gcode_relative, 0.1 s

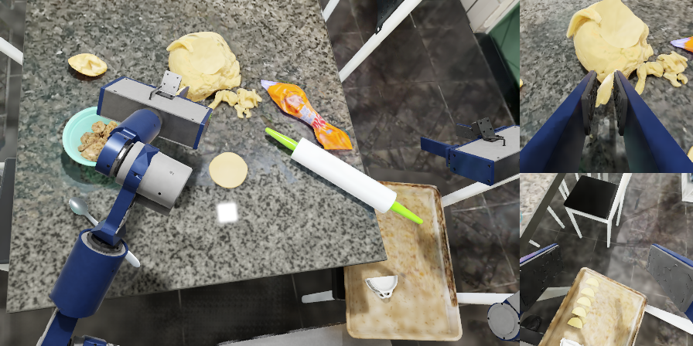R 561 -291 62, 63 16 -76, 25 -97 0, 84. L 690 233 82, 70 -25 -67, -41 -91 -9, 15. Camera 290 222 695, 34 -18 -92, -15 -98 13

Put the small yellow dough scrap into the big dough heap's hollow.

T1 G91 G1 X0.0 Y0.0 Z0.0 A0.0 B0.0 C0.0 S83.7
T2 G91 G1 X-0.3 Y-2.6 Z0.9 A0.0 B-0.2 C0.3 S12.0
